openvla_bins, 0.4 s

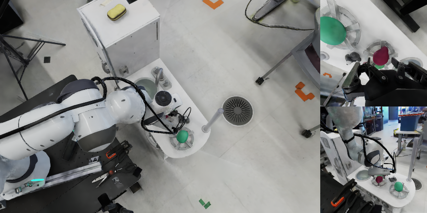R 23 35 1375, 2 20 98, -94 -33 9, 76. Camera 1366, 0 -31 -95

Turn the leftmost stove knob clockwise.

121 122 105 128 131 142 221
